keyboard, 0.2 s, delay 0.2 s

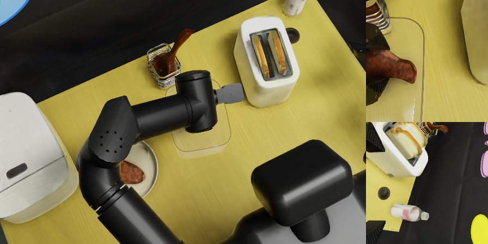R 447 1095 613, -63 58 51, 63 1 78, 108. L 32 1293 476, -7 94 34, 18 35 -92, 46. Camera 1360, 0 95 31, 100 0 0

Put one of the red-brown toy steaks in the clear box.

L> f12 w1 x6
